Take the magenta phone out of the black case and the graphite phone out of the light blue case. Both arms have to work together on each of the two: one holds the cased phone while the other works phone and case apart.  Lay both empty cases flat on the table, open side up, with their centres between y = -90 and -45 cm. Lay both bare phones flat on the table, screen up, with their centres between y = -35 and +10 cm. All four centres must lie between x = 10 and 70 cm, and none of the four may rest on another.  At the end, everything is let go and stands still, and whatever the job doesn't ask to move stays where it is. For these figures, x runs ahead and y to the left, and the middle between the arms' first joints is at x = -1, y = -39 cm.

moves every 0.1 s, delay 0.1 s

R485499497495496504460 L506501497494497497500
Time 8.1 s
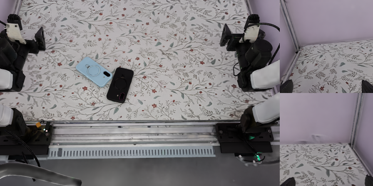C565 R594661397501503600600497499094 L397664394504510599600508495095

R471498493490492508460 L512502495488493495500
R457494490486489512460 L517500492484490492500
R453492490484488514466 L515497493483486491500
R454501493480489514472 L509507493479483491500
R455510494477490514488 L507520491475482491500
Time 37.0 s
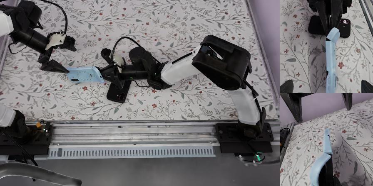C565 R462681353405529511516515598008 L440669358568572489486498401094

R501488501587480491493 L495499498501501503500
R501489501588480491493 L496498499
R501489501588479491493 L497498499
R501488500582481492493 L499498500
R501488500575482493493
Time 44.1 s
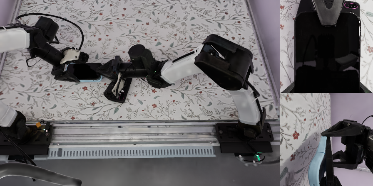C565 R461678354405528511473404505008 L445687356561578490487497401075

R499489498500500492493 L503497500501500502490
R499489498500500491493 L503496500501500503490
R499489498501500492493 L503496501
R500491497501501494493 L504495501
R501493497502501496493 L504493501
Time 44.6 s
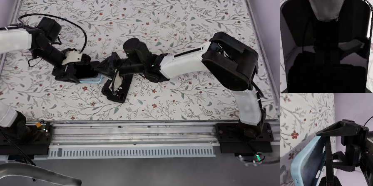C565 R460676354407536510465407507008 L445688356557582490487497401075

R502494498502501498493 L504492502
R502494499502501498493 L504492502
R502494498 L504492502
R502494498 L504493502
R501495498 L503494501
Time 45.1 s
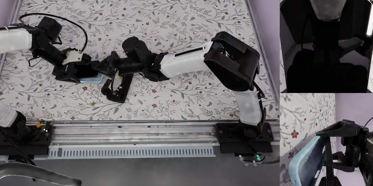C565 R460675354408537510463407507008 L445688356557582491487498401075

R501498499 L502496499
L500497498
L500498498
L500498498
L501499499
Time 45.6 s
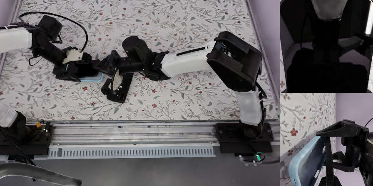C565 R460674354408538511462408506008 L446687357557582491487498401075

L501499499
hold
R511494498 L496499500
R522487496 L492500501
R533480494500500501493 L490500501
R541477491500499503493 L487503501
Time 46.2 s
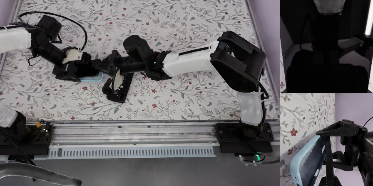C565 R462671353408538512462407506008 L446686356558581490487498401075

R544480494500499504493 L488504501
R544486493499498503493 L490503500
R543490494499497503493 L495502494502501502490
R542488493499496504493 L499501490502500502490
R534494499499495504493 L507501483502498503490
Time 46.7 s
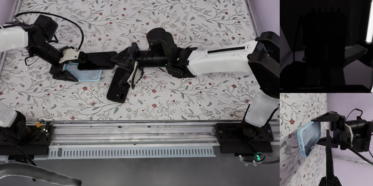C565 R478659354407533516467406505008 L444685356559580490487497401075

R526501507499495504493 L513501479501497503490
R514514520498496502493 L521502476500495504490
R508526528497496501493 L525501479501493505490
R501532533497496500493 L526500482502491505490
R495534536497496500493 L527499483503490506490
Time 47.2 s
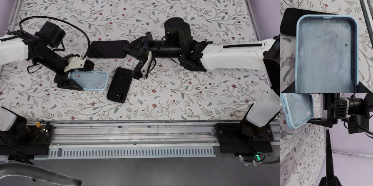C565 R487655362406528518472404505008 L452681343559580488486495401075

R492528538499496501493 L527498486504488505490
R492520538500496503493 L527498488504487505490
R492519538501496503493 L528498490504487505490
R493522538500496503493 L529497491504486505490
R494526538499496502493 L532496494505486504490
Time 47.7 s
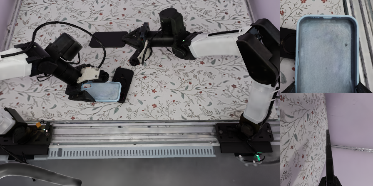C565 R485662380406528520472404506008 L464678331556582488490493401075

R494529537499496501493 L537493499507486502490
R495531537499496501493 L543490504509485501490
R495532537498496501493 L546492507509485500490
R496535536498496501493 L547498511508485501490
R496537535497496500493 L548501516507485501490
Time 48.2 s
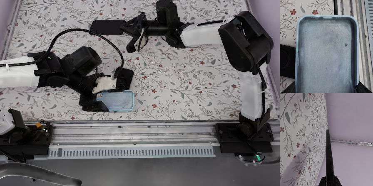C565 R482667397406526523475403505008 L476675321553585491497492400075

R497541532496496500493 L550502522508486500490
R498543529496496499493 L553502524508487499490
R499549524495496499493 L554503527509487498490
R500553519495496498493 L554504530508488498490
R500556510494496498493 L553506534508488498490
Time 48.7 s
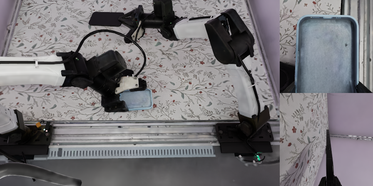C565 R480673412406523525477403503008 L492676323550587496507492401075

R501556503495496498493 L552507537508489499490
R501551497495496499493 L550509538509490499490
R501544496497495500493 L548511538508490500490
R501531496498495501493 L545514538508490501490
R500522496499495502493 L543517538507490502490
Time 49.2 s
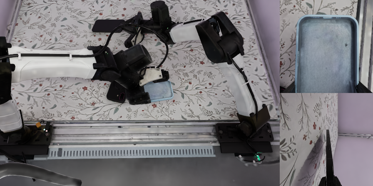C565 R480687415407527524474404508008 L510677331550586501514493401075

R501516496499495502493 L541519537507491502490
R500515496500495502493 L539521537507491503490
R501517495499496501493 L537523538507490503490
R502519495498496501493 L536525539507490503490
R502519495498496500493 L523522533507491503490
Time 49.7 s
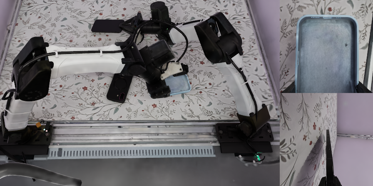C565 R479687415406525523475403506008 L526681339550587503519493402075

R502516496498497500493 L517526531507492503490
R502508497 L512528529507492503490
R501505497 L515528531507492502490
R500505498 L512525529507492501490
R500505498 L506525527507493501490
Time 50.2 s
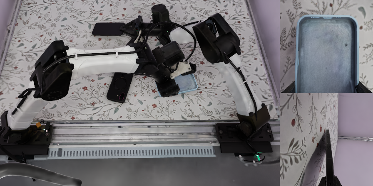C565 R480690414405524520476403505008 L533687343548588504522493403075

R500504498 L503522525508494501490
R500504498 L504521524508494500490
R500504498 L504523523508494500490
R500504498 L504525523508495500490
R500504499 L504526523508495500490
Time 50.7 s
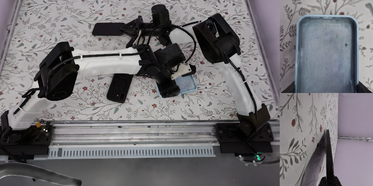C565 R480690414405524520476403505008 L534691344547588505523493403075

R500504499 L503527523508495500490
R500504499 L502527522508495500490
R500504499 L502524522508495500490
R501504499 L502521522508495500490
R501504499 L503518522508495499490
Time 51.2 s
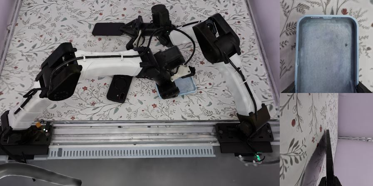C565 R480690414405524520476403505008 L534694344546588505523493403075

R501504499 L502517522508495500490
R501504499 L502517522508495500490
R501504500 L501515520507495500490
R501504500 L501510517506496500490
R501503500 L502502511504497499490
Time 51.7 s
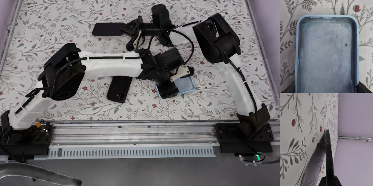C565 R480690414405524520476403505008 L534698347546588509526497404075

R501503499 L502499506503499499490
R501504499 L502499501
R501504499 L501498499
R501503500 L500499498
R501503500 L500499497
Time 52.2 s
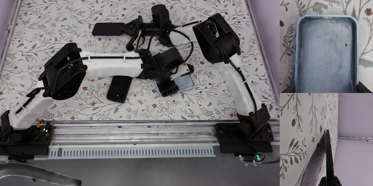C565 R480690414405524520476403505008 L534699350546588514528500404075

R501503500 L500499497
R501503499 L500499497
R501503499 L500499497
R501503499 L500499497
R501503499 L500499498
R501503500 L500499498
R501503500 L500499498
R501503499 L500498498
R500503499 L500498498
R500503499 L500498499
R501503499 L500498499
R501503499 L500498499
R501503499499500499540 L500498499500500500521
R500503499499500499540 L500498499499500500521
R500499500500500500538 L500498499499500500518
R498491502503500502508
R498493502502500502505
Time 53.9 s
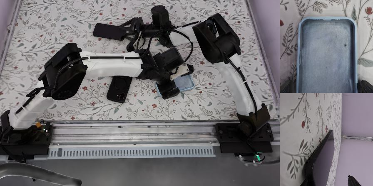C565 R481693414406527520474404508050 L534699350546588514528500404094

R498495502 L500498499
R499495502 L500498499
R499495502 L501498499
R498495503501500497500 L501498500
R497495503500500492500 L501498500
R496496503498500487500 L500494500
R495495503497500483500 L500490500
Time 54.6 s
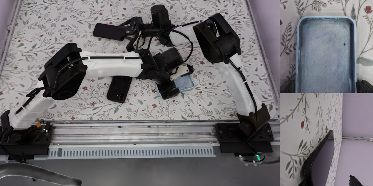C565 R480693414407530519471405509052 L534699350546588513528500404094

R500496503497501482500 L499485500
R505496502498501481500 L499481500
R511494500500501485500 L499476500
R516492499500500489500 L499470501502499497500
R517480497501500494500 L498461501502499497500
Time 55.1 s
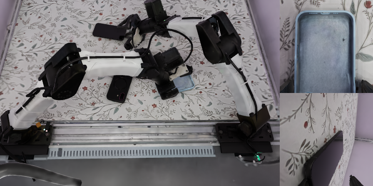C565 R481693413414548517454412514053 L532698349543590511528499404094

R517468497502499497500 L498453501502500496500
R518455499503500499500 L496450501502499496500
R517441504505500501500 L494449502501498497500
R519432508509501505500 L489456504500495499500
R522427509511502507500 L486462506499492501500
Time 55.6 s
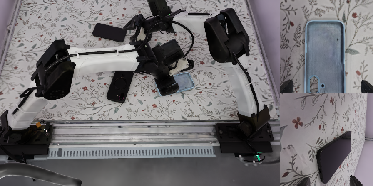C565 R488691410419557514446419521053 L531686348544589512528499404094

R529433509513504508500 L479473509497488503500
R534441510513506509500 L475480513496485504500
R537450511513507509500 L471485517495481505500
R538453514515508511500 L470487520495479505500
R537453517516508512500 L470489520496479506500
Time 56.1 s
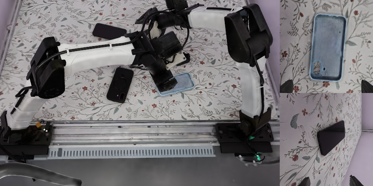C565 R502682409421557521448419526053 L525680348539592511538495408094

R537452517517508512500 L470490520496478506500
R536451518518508512500 L470490519497478506500
R536451517519508512500 L470490520497478506500
R536453517519507512500 L470489520497478506500
R537455517519507512500 L470490520497478506500
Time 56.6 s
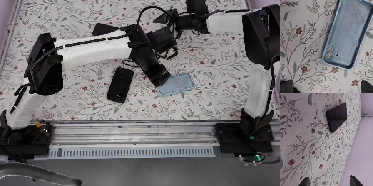C565 R520681410422554533455416531053 L515681352528596510557492418094

R537456516519507512500 L469491520497478506500
R537456514519506512500 L468493519497478507500
R536456514519506511500 L468495519497479507500
R536455514520506511500 L468495518497479507500
R536457514520505510500 L468498518497479507500
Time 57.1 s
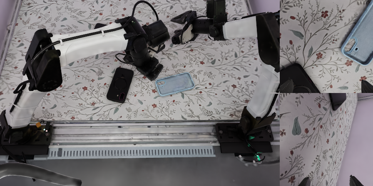C565 R538681412426548546465413534053 L506682356518598507574491434094

R534458513519505509500 L468499517497479508500
R522458512519502508500 L475498514499483506500
R508457511518499506500 L473500514498483507500
R498457510517497505500 L473501514498483507500
R494458510516496504500 L472503514497483508500
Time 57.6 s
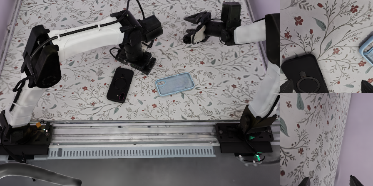C565 R550681414428543554472410535053 L499682359511599504586493449094

R494459509516496504500 L476502513498486507500
R494461509516496504500 L479503511498488506500
R495461509516496504500 L481505509498489506500
R495464509514497503500 L481506508498490506500
R497472508511498502500 L481507508498490507500
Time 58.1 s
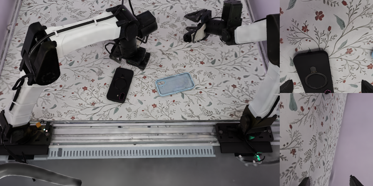C565 R549676414426539555473408529053 L493682362507600502592495461094

R499482507508499501500 L481507508498490507500
R500490506505500501500 L482507508498490507500
R501495505 L482509508497490507500
R501498504 L485509507498492506500
R501500503 L487511505498494506500
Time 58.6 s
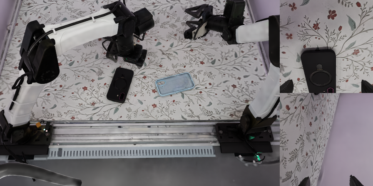C565 R548670415424532557475405520053 L490681363504600500595496469094

R501501503 L489512504498496506500
R501502502 L490512503498497505500
R502503501 L490512503499497505500
R502505501 L491512503499497505500
R501505500 L491512503499497505500
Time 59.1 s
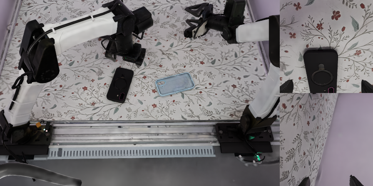C565 R548669416424531557476405519053 L489681364504600500596497471094

R501505500 L492511502499498505500
R501504500 L493507502500499504500
R501504500 L496502501
R501504500 L498499500
R501504500
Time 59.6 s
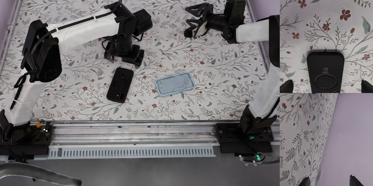C565 R548669416424531557476405519053 L487684365499600499596500473094

R501504500
R501504500
R501504500
R500504500
R500504500 L500498499
R500503499 L501498499
L501498499
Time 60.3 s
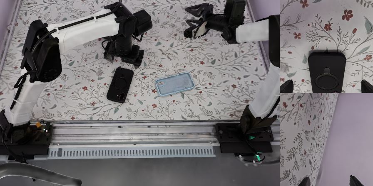C565 R548670416425532557475405520053 L486685365499600499596501473094

L501498499
L501498499
L501498500
L501497500
L501497500
L501497500
L501509501
L501519501
L501525502
L505518505501500497500
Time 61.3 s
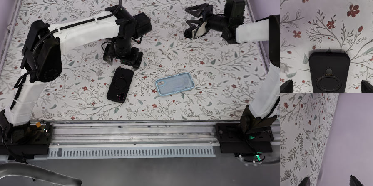C565 R548670416425532557475405521053 L485688363496600497596503473094

L508515507502500495500
L509514508503500495500
L507516506502500497500
L507511506502500497500
L507510507502500496500
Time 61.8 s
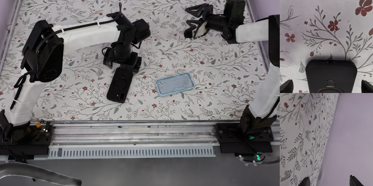C565 R548670416425532557475405521053 L485694363496600497596503473094

L506512505
L505514504
L505513505
L506514505
L505512505
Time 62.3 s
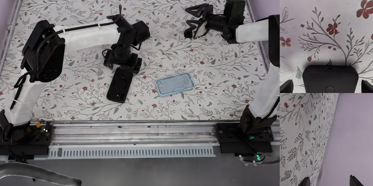C565 R548670416425532557475405521053 L485696364497600498596502473094

L505509505
L504508504
L504508503
L503508503
L502507502
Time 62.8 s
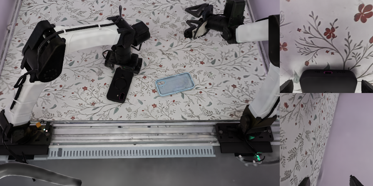C565 R548670416425532557475405521053 L486697364499600499596501473094

L500506501
L499505500
L499503500
hold
hold
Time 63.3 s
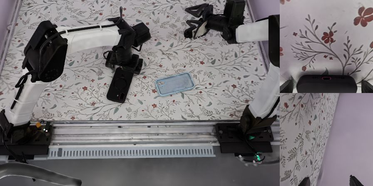C565 R548670416425532557475405521053 L486699365499600499596501473094

hold
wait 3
R488501492500497500468 L500500499500500501467
R477502483500494500468 L500499500500500500467
R467503475500491500480 L501499500500500500478
R460501471501489500500 L501499500500500500487
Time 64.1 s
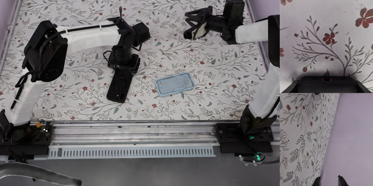C565 R547672414424533556475406522022 L486699365499600499596500474074

R458495472503488500500 L501488500500500500487
R460492473504489501500 L500478500500500500487
R462492474505489501500 L496469499502505498490
R462494473505489501500 L492461497503510496490
R461494473504489501500 L485462494505517493490
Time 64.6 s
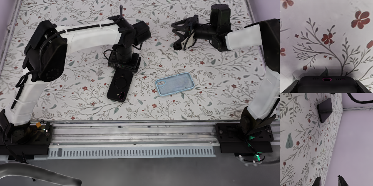C565 R533675403417535544471406520021 L486698365499600499596501472074

R461494473505489502500 L482458493507521490490
R461494473505490502500 L484456496510524486490
R462494474504490502500 L491458500512526483490
R462496474503491502500 L493464500512527482490
R463497475503491502500 L494468500511528482490
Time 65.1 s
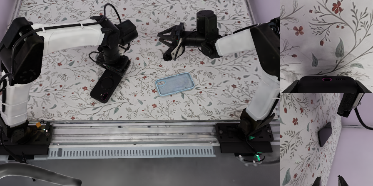C565 R518675391411534531469406514021 L476691361504600502587497450074

R463499475503491501500 L494470500511528482490
R463501476502491501500 L496469500512529481490
R463504476501491501500 L496468499512529481490
R462505477501492501500 L497468498512529481490
R461506478501492501500 L497468499512529481490
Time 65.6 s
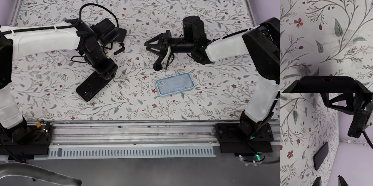C565 R505675379408533519468406509021 L469687358519598505566491426074

R459504480501492501500 L496470498512529481490
R458500482502491502500 L495470497512530481490
R457498483503491503500 L496470496512530481490
R458499481502492503500 L497470495513530480490
R458500480502492502500 L497470495513529479490
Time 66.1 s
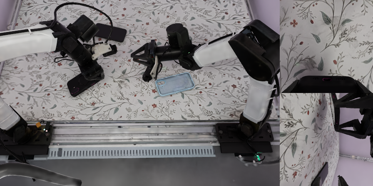C565 R492678368406534507466406505021 L462683356535594504539490409074

R458502481501492502500 L499472494513527476490
R457502483502493502500 L501472495512525473490
R466504490501495502500 L505475496512521470490
R474505494 L509476497511518467490
R480504500 L514477498511514464490
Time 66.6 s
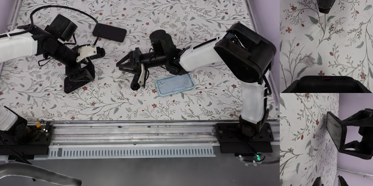C565 R480680359406534496466406501021 L456680354554584500515491402074

R481503502 L516479501510511463490
R480502503 L517481503510508463490
R479503501 L517481505510505463490
R479503502 L517482506510504465490
R480503503502500503500 L517483507509503466490
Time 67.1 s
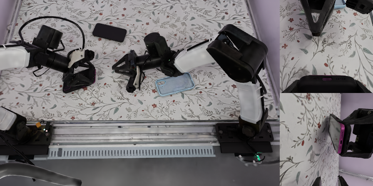C565 R476683358406535496465406501021 L457682352579561499506491401074

R482502503502500503500 L516486508508503472490
R484501503502500503500 L515486508508503478490
R486499502502500503500 L513483508509503482490
R487498502502500503500 L511482507509503484490
R487498502502500503500 L509484505508504486490
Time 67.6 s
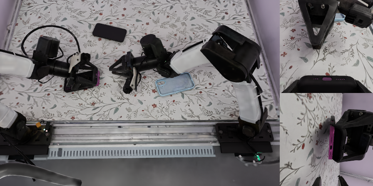C565 R473685358406535495465406501021 L460686353590544502506492400074

R487498502502500503500 L508487503506504487490
R487499502 L507488503506503488490
R488498502 L507487502506503489490
R489497502 L506485502506503491490
R489497502 L505484501506503492490
